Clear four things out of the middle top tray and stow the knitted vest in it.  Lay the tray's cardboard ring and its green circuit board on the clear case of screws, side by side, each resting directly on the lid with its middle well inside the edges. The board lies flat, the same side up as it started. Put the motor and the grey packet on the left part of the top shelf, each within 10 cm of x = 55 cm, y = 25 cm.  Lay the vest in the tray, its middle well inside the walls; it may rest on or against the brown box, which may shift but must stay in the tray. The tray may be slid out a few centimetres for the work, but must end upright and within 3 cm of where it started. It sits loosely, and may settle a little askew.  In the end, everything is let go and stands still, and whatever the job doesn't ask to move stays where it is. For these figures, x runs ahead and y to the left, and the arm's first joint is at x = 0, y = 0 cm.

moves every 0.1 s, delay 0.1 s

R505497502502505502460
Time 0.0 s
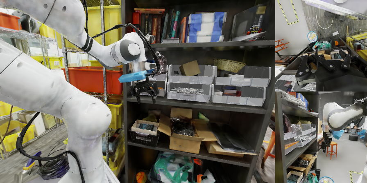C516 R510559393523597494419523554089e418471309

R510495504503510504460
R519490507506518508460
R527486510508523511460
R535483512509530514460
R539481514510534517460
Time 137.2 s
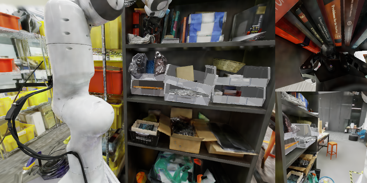C516 R515457492473557578587549494053e462461353

R492514500502498502490
R492513498501497501490
R493508497
R494508497501497500490
R494508498501497500490
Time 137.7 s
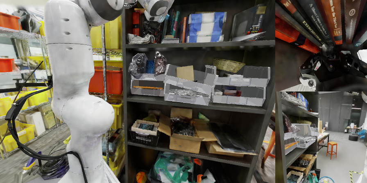C516 R515463493472558577586551493053e461461353

R494509498500496500490
R494510498500496500490
R494511498499496500490
R495512498499496500490
R495510498499496500490
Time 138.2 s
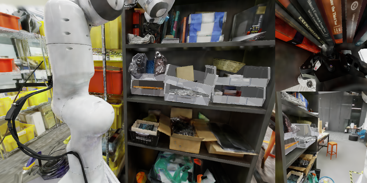C516 R514465493471559576586551493053e461461353

R496508498499496499490
R496506498499496499490
R496505498500496499514
R496504498500496499511
R496504498500496499511
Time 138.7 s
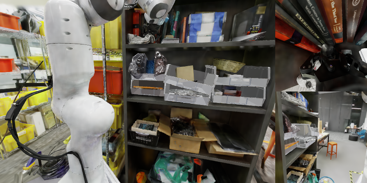C516 R514466493471559575586551494058e461461353

R496504498500497500506
R497503498
R498503499
R499502499
hold
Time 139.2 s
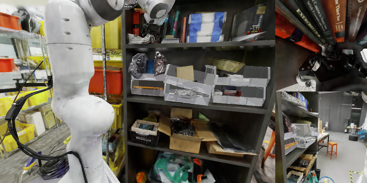C516 R513467493469560574586550496065e461461353

hold
hold
hold
R502500499
hold
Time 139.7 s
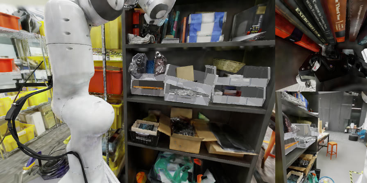C516 R513467493469559574586551496065e461461353

hold
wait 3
R500491497501500500500
R500483495503501500500
R501474490503502499500
R501468486503502499500
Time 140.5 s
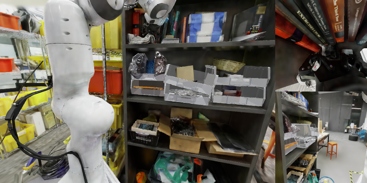C516 R513465492469558576586551496065e461460352

R500461480
R500457475
R500463470498499496511
R501471467496497492511
R502484462494495486509
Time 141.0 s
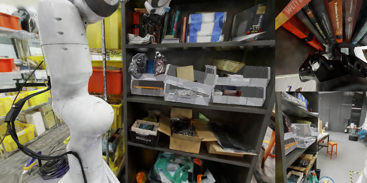C516 R513452482470557576588548499075e459459348

R504494459494493480500
R504500456493491477500
R504502456494491476500
R503503467495494482500
R503504470496495484500
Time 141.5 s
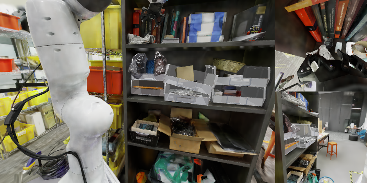C516 R514449467478568569597525507076e456459343

R503506473496495486500
R503507474496495487500
R503506476496496488500
R503505482497498491500
R503504484497499492500
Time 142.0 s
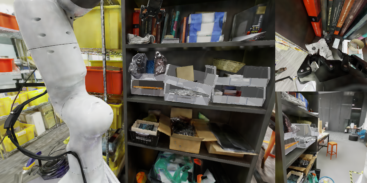C516 R514450459483573566598511513076e452458339

R503505486497499493500
R503505486497499493500
R503504486497499493500
R503503486497499493500
R503503486497499493500
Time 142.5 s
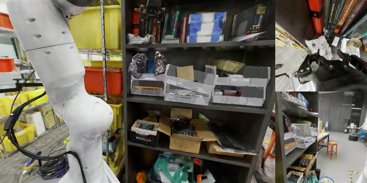C516 R514451456486575564599505516076e450458336

R504503489498500495500
R504503492498501496500
R504503494499501497500
R504503496499502497500
R504502497499502498500
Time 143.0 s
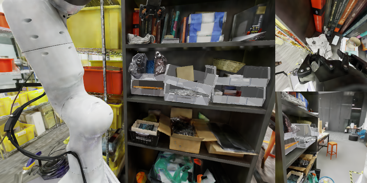C516 R513451454487576563598502518076e449458335

R504501497499502498500
R504500498
R503500499
R502500501
R501500502
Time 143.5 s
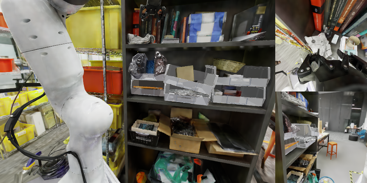C516 R514452452489577563599501517076e449458335

R501499502
R501499502
R500499502
hold
hold
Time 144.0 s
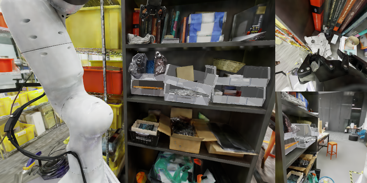C516 R515452453489577563599500516076e449458334

hold
hold
R499510507499501502500
R499520513499502503500
R499529518499503504500
R499532519499503505500
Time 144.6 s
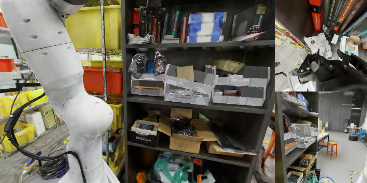C516 R514455455489577563599502514076e449458335

R499524514500502504500
R499519511500501503500
R499515509
R498514509
R497513509
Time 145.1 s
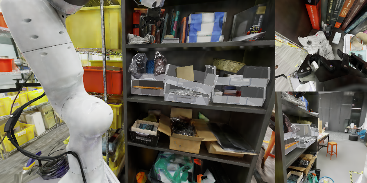C516 R515464460489578562599505512076e448458335

R497511508
R497507506
R496505505502499502500
R496507504501499503500
R496510505501499503500
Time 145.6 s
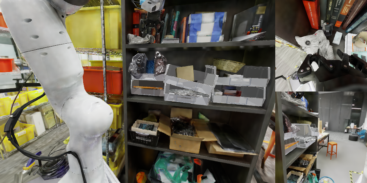C516 R515467461489578562599505511076e448458335

R496513506501498503500
R496513506500498503500
R496513505500498502460
R496512505500498502460
R496513504500498502460
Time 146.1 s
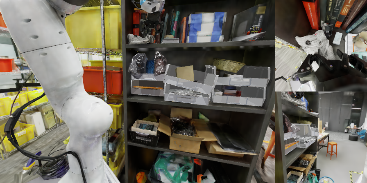C516 R514467462489577563599506511068e448458335

R499514504499498502460
R501516503499498502460
R502516503498499502460
R503516502498499501464
R502516502498498502473
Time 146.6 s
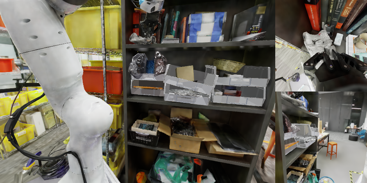C516 R514466463489576564599505511017e447458334

R500517501497498502482
R500516501497498502484
R500515501498498502484
R500515501498498502484
R500515501498498502490
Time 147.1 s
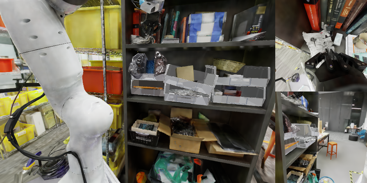C516 R514467463489576564599505511016e447458334

R500515501498498502490
R500515501498498502490
R500515501498498502490
R500515501498498502490
R500515501498498502490
R500515501498498502490
R500515501498498502490
R500515501498498502490
R500515501498498502490
R500515501498498502490
R500515501498498502490
R500515501498498502490
R500515501498498502490
R500515501498498502490
R500515501498498502490
R500515501498498502490
R500507500498498502490
R500499499498498502490
R499491498498498502490
R499483497498498502490
R499476496498498502490
R501470495
R503464494499501501489
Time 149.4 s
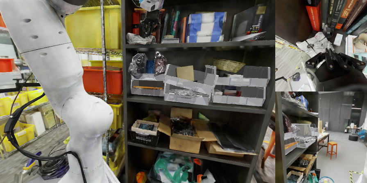C516 R513463462487576564599506512010e448458335

R504459492500502501490
R505457490501503501490
R505457489502504501490
R505468492501503501490
R503479495
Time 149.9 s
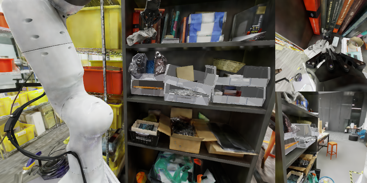C516 R514451459490574567600506508010e449458335

R502487497
R502491498
R503492498
R502491498
R503491498
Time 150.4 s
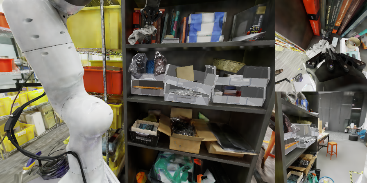C516 R514450458490574566599507507010e449458336

R502492499
R501494500
R500497500
hold
hold
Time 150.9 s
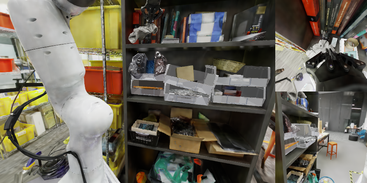C516 R514448458490574566599507507010e450458337

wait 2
R499496488
R498491476501500500490
R499486463503500500490
R499482454504500500490
R496486463504499500490
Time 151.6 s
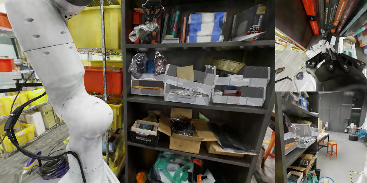C516 R516445451491574566600508505010e450458335

R502492465504498500490
R509498466505497500490
R512502471504497500490
R518505470505497500490
R522506471505497501490
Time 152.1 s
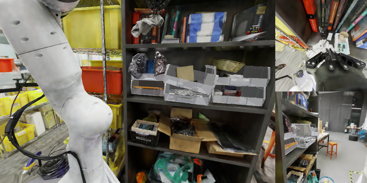C516 R521442438492573568600507504010e448458330

R523506471505497501490
R526506470505497501490
R527505470505497500490
R527505472505497500490
R529508474506498500490
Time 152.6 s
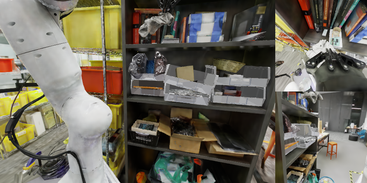C516 R533443425492571570600507504010e449458328

R531510476506498500490
R531511478505497500490
R532516480505497500490
R533519482506497500490
R532520485506498500490
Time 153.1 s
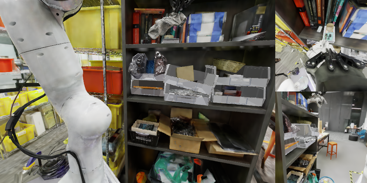C516 R545448415493569572600507503010e452458329

R531525488506498500490
R531528490506498500490
R530529492506498499490
R532530493507498499490
R533531494507499499490
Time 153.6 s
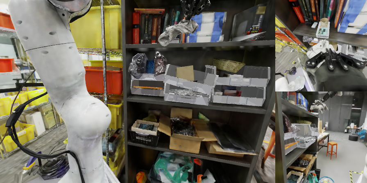C516 R557458409491567574600509504010e456458330

R534530495508500498490
R534532499508500498490
R533534502508501498490
R530532504507501498490
R528534509507501498490
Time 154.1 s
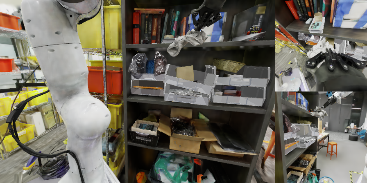C516 R569471407491564576599509504010e461459333

R527535513507501498490
R522529512507501497490
R519529515506501497490
R516526515506501497490
R513524516506501498490
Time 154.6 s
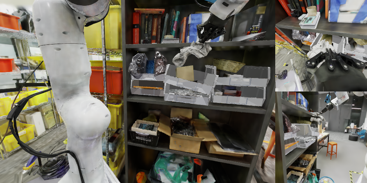C516 R576482410492561578600509503010e465459336

R510520515506501498490
R508517514506501498490
R507514513505501497490
R506511512505501497490
R505510511505501497490
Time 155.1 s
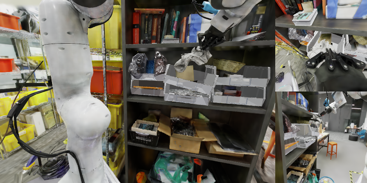C516 R579489414492560580600509503010e467460339

R504509511505501497490
R504509510504501497490
R504509510504502498490
R504508509504502498490
R503505508504501498490
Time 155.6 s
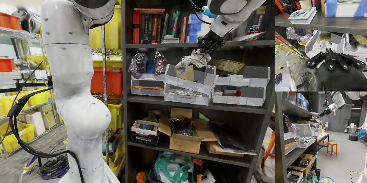C516 R581492415492559580600509503010e468460339

R502503507504501497490
R502502506504501497490
R501501505504501497490
R501501505504501497490
R499501504503501498490
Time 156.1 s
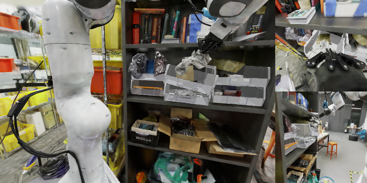C516 R582493417493558581600508502010e468460340

R498500502
R496498501
R496497499
R497497499
R498498499
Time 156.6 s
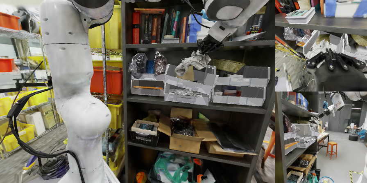C516 R581493417494556583600507502010e467460339

hold
hold
R501502501
R502502500
R502501500
R502501500
R502501500
R502501500
R502501500
R502501500
R502501500
R502501500
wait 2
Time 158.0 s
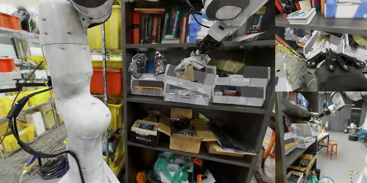C516 R581493417494556583600507502010e466460339

hold
hold
hold
hold
hold
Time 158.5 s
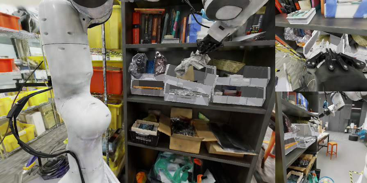C516 R581493417495556583600507502010e467460339

hold
hold
hold
hold
hold
hold
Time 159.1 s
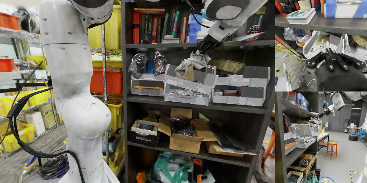C516 R581493417495556583600507502010e467460339

hold
hold
hold
hold
hold
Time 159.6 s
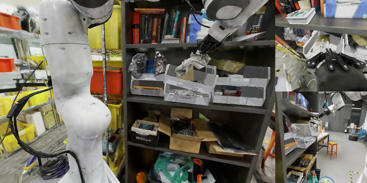C516 R581493417495556583600507502010e467460339

hold
hold
hold
hold
hold
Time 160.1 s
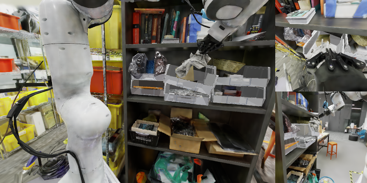C516 R581493417495556583600507502010e467460339

hold
hold
hold
hold
hold
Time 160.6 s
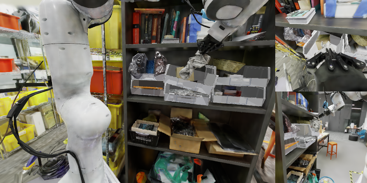C516 R581493417495556583600507502010e467460339

hold
hold
hold
hold
hold
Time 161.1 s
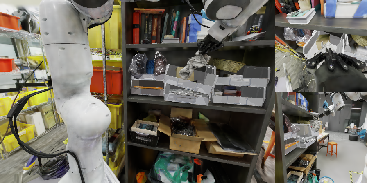C516 R581493417495556583600507502010e467460339

hold
hold
hold
R505504509499503500490
R510508519499507499490
R514514528498511498490
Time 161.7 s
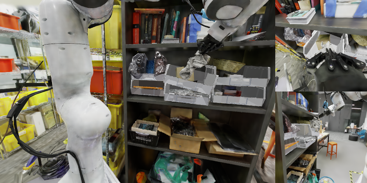C516 R582493418495556582600508500010e467460339

R516521534498513497490
R512528531499511497490
R509533523499510498490
R507535515500509499490
R506535511501508499490
